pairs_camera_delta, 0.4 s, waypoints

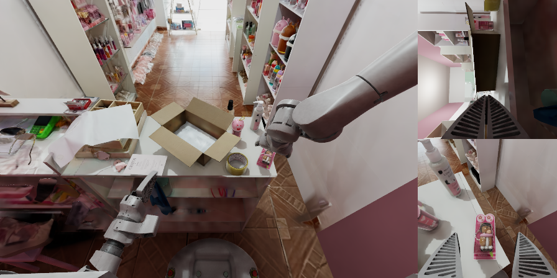R 263 44 704, 24 26 93, 88 36 -32, 119. L -211 137 648, 22 -67 71, -2 72 69, 1. Base. Head 0 47. Camera 624, 0 -68 -74

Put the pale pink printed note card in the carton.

R: position x=+0 y=+0 z=+0 rotation rx=+0.0 ry=+0.0 rz=+0.0 | L: position x=-4 y=-52 z=-60 rotation rx=-0.2 ry=-0.1 rz=-0.3 grip=-1 | base forward=+0 left=+0 turn_left=+0.0 | head pan=+0.0 tilt=-0.1
